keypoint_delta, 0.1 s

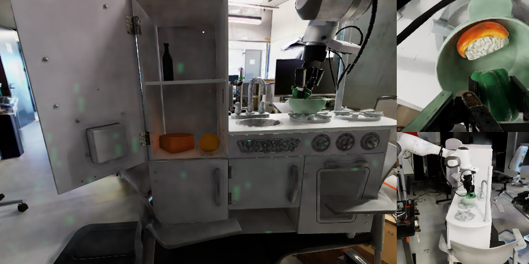R 379 54 710, -10 98 14, -84 0 -55, 40. Camera 145, -1 24 97, 100 4 0

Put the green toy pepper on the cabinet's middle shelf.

R501438503468499477534500521
